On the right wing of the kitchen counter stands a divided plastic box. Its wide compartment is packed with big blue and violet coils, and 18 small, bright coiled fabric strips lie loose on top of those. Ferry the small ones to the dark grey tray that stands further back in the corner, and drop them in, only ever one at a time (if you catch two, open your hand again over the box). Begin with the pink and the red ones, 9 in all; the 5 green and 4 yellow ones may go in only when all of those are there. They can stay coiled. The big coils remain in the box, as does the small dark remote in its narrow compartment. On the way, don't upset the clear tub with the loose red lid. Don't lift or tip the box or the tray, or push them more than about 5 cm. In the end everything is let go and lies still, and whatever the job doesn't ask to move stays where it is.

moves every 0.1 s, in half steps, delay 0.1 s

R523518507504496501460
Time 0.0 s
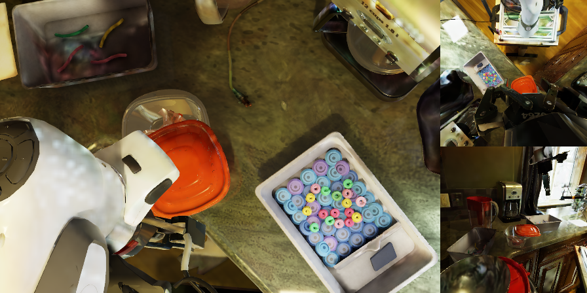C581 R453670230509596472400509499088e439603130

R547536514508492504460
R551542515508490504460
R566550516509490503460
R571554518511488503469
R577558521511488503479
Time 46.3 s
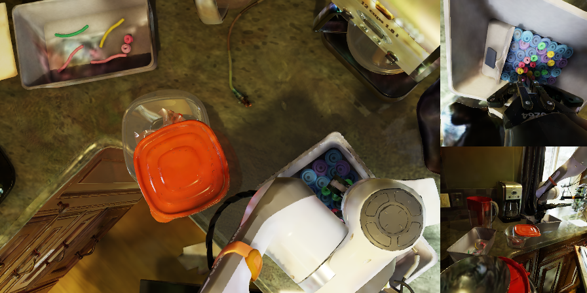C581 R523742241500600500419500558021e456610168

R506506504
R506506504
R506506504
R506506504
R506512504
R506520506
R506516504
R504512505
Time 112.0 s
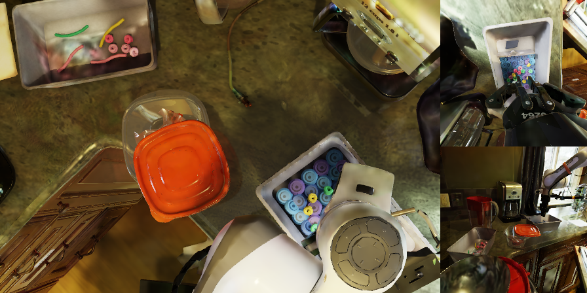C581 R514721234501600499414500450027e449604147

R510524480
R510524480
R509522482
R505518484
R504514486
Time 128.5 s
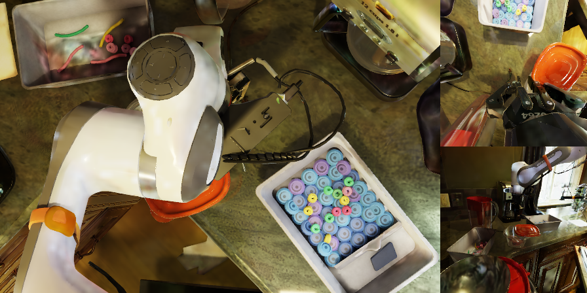C581 R468716277503600498427501432028e445608167

R563498418504486507500
R561498418504486507500
R562498420504486507500
R560498421504486505500
R561498423504488505500
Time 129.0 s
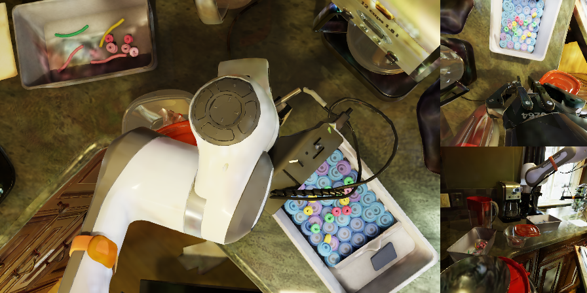C581 R483716266502600498431500427028e447606160

R561500423504486505500
R561500423506486504500
R561500425506486504500
R561500425506486504500
R561500425504486505500
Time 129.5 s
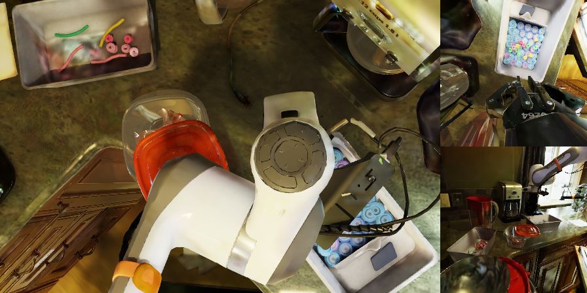C581 R498716255502600498435500424028e448605156

R560506427504486505500
R557512430505486503500
R550514435505486503500
R535514446505488503500
R522520457505490503500
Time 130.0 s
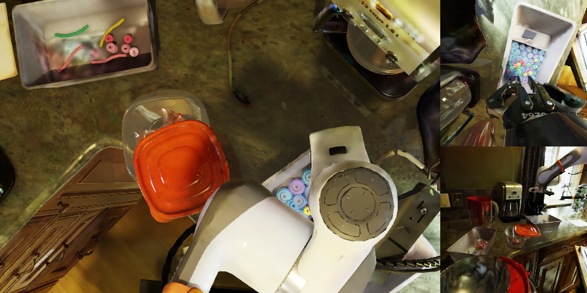C581 R513717244501600498440499420028e450605153

R512524466505492503500
R505528471503494503500
R503530476503494503500
R503528478503496503500
R503526482503496503500
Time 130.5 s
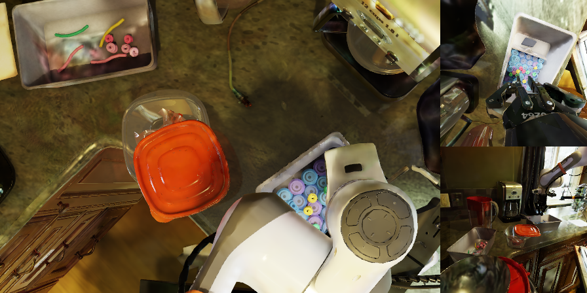C581 R517720239501600498441499419028e451605153

R503524482503496503500
R503524482505496503500
R503524482505496503500
R499520484504496505500
R496516487504496505500
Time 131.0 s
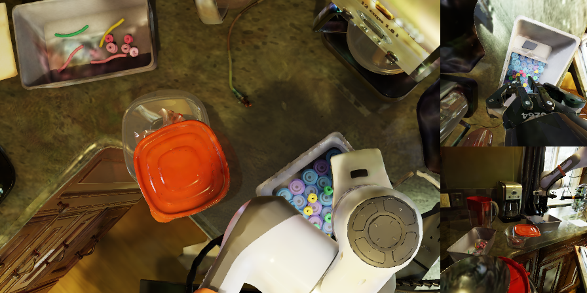C581 R519723238502600498441500419028e452605154

R492512490504496505500
R491508492506496504500
R489508493506496504500
R489508493506496504500
R491506492503496503500
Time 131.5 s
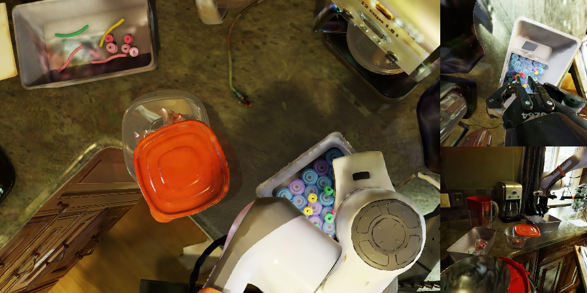C581 R520724237501600499442500419028e452605154

R492502494
R491498499
R492496501
R494494500
R497494499
